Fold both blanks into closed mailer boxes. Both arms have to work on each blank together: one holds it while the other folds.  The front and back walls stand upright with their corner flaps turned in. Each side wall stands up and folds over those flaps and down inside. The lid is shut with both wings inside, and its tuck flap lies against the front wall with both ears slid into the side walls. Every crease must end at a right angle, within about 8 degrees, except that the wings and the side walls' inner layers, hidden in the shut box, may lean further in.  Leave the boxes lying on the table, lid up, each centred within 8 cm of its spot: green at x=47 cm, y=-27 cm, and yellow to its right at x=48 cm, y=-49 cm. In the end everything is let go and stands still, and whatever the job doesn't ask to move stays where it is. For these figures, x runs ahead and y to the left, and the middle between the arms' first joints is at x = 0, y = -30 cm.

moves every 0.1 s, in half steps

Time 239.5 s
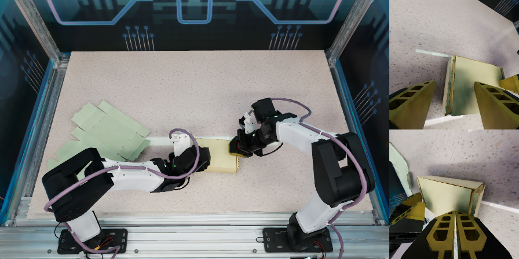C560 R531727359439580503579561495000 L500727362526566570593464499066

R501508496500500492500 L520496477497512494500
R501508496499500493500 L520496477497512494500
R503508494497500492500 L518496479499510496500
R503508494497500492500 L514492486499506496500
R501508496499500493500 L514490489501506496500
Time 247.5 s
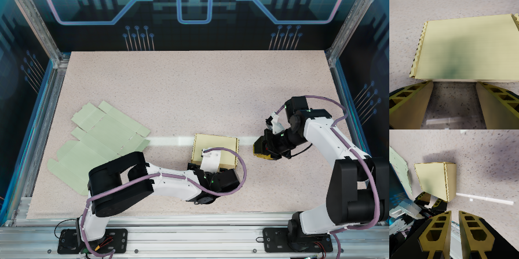C560 R551716352443582503581557489010 L510736353505570571599508485074

R539448449507490521505 L530482521496528484500
R542448446509488523505 L531482519496530484500
R536448454510490521500 L530482515496528484500
R538446453510490521505 L533482529494534486500
R539446452513490521505 L534482542494540486500
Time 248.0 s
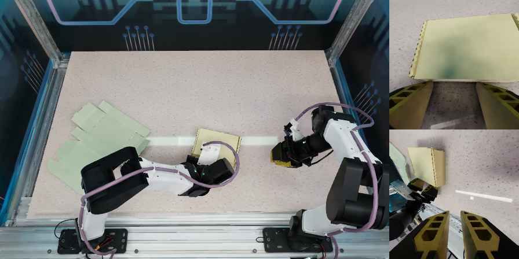C560 R564715345440580501579560489018 L510736358514571569596508473074

R532446459512492520500 L536482541494538486500
R510450473513492518500 L540482548497540486500
R487454485511490514500 L551482550497546486500
R482456493511494514500 L563482564497546486500
R482458499510498513500 L574482576498546484500
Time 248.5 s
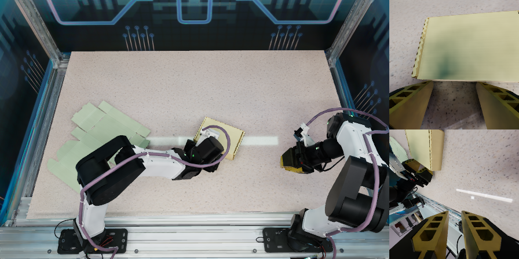C560 R569714340437578500577563493020 L511736370524574563590507457074

R482458502510500513500 L590482580498544484500
R483458503509500511500 L594482575500542483500
R484460504510502510500 L583482550498536484500
R487466507510502507500 L580482547498532484500
R490478504507502507500 L581482551498530487500
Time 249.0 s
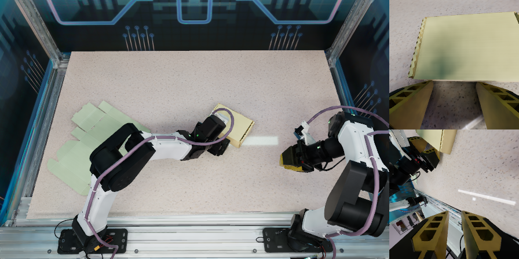C560 R567709340434575503575566495020 L520736385534573558583506444074

R494490503 L577482550498526487500
L577484553498524487500
L577486553497524489500
R503504503 L580484553496524487500
R503504503 L578486552496522487500
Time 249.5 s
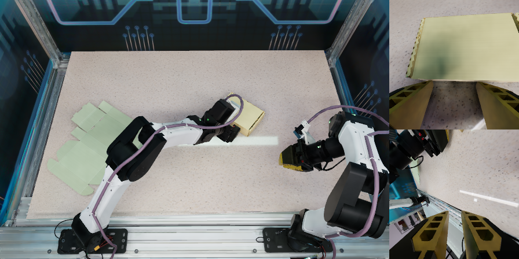C560 R567708340432574504574568495020 L531736397540573556578505438074

R503504503 L571486545496520490500
R503504503 L570486540497520489500
R503504503 L563486530496518490500
R503504503 L553488521496516490500
R503504503 L547486518497514489500
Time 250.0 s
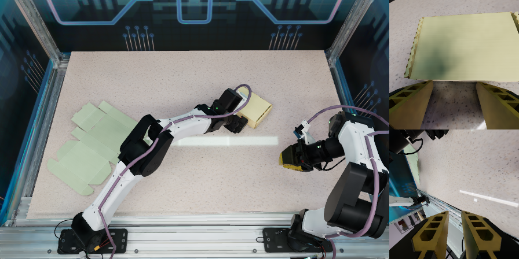C560 R567708340432574504574568495020 L538736405542574553575505434074

R503504503 L543486514496514487500
R503504503 L543486514497512486500
R503504503 L541486512497512486500
R501502501 L541486512498512487500
L541486512498512487500
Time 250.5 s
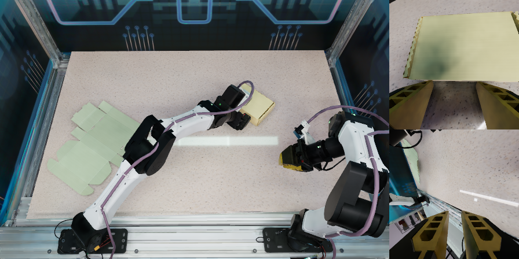C560 R567708340432574503573568495020 L541736408542574552574505433074

L540486511498512487500
L535486507498512487500
L531486503497510486500
L528486500497510486500
L528486500497510486500
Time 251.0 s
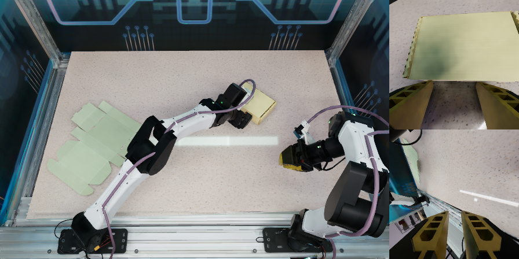C560 R567708340432574503573568495020 L542736410543574552573505432074

L528486500497510486500
L528486500498510487500
L525486500498508487500
L520486500500506489500
L516486501501504493500
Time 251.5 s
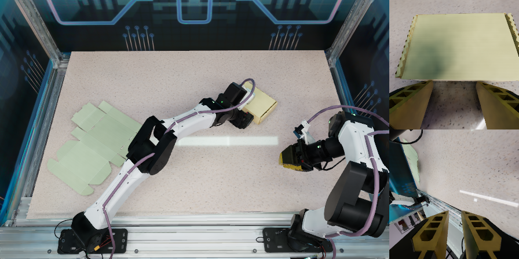C560 R567709341432574503573568495020 L545737409547574548571501430074

L513486504503502494500
L509488506504500496500
L504492504
L503496503
L503496503
